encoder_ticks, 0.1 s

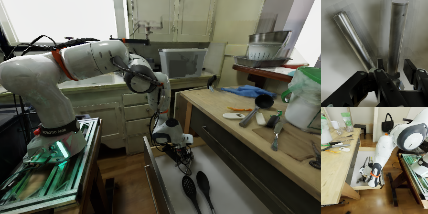R joints -3 77 10 -98 21 197 -47, 614 32 -387, 35 5 -93, -35 93 -9, 37. Camera 278 -541 317, 24 86 -44, 97 -25 2
2008,2927,2163,937,2287,4285,1518,37

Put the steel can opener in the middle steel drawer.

2010,2926,2160,935,2289,4281,1517,36
